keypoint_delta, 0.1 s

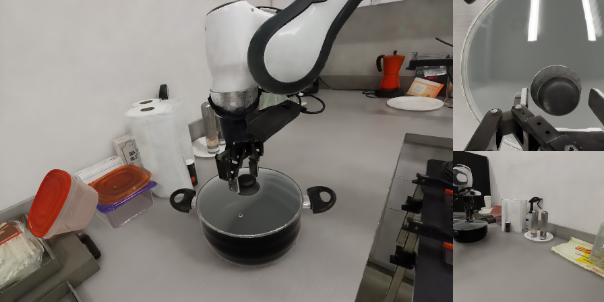R 7 300 433, 2 100 -1, -64 1 -76, 66. Camera 445, -5 45 89, 99 12 0

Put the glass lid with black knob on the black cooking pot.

R503478500511501512488501486
